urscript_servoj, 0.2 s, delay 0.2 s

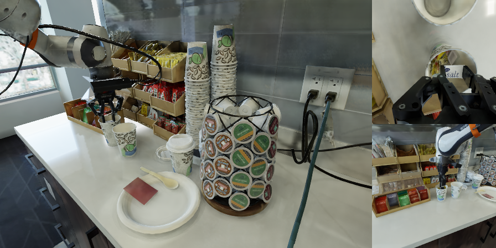R joints 3 35 3 -85 1 120 -48, 702 77 111, -2 5 -100, -79 61 5, 37. Camera 38 -473 453, 86 29 -42, 30 -95 -4
servoj([0.0547, 0.6030, 0.0490, -1.4920, 0.0131, 2.1007, -0.8337])
rq_move(150)

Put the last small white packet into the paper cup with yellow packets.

servoj([0.0713, 0.5919, 0.0395, -1.4888, -0.0391, 2.0970, -0.8061])
rq_move(254)
